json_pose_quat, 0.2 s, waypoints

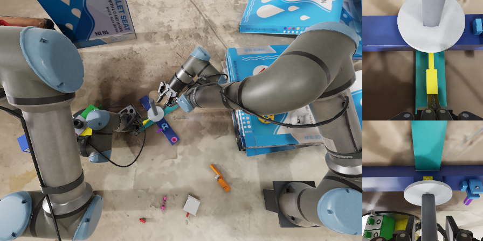R 449 91 119, -41 58 -70, -81 -58 0, 40. L 362 213 40, 22 -31 -93, -81 -58 0, 0. Camera 75 7 945, 33 -1 -94, -1 -100 1
{"right": {"position": [0.449, 0.091, 0.119], "rotation": [0.174, -0.821, 0.422, 0.342], "gripper": 0.040}, "left": {"position": [0.362, 0.213, 0.040], "rotation": [0.089, 0.873, -0.448, 0.170], "gripper": 0.000}}

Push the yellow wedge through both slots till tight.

{"right": {"position": [0.449, 0.092, 0.118], "rotation": [0.172, -0.822, 0.424, 0.341]}, "left": {"position": [0.364, 0.210, 0.041], "rotation": [0.089, 0.873, -0.448, 0.171]}}
